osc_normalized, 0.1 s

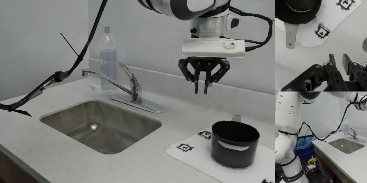R 684 -195 302, 23 11 -97, -43 90 0, 20. Camera 41 -448 530, 76 56 -33, 59 -81 0

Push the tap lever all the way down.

[0.012, 0.088, 0.022, 0.019, -0.028, -0.001, 0.64]
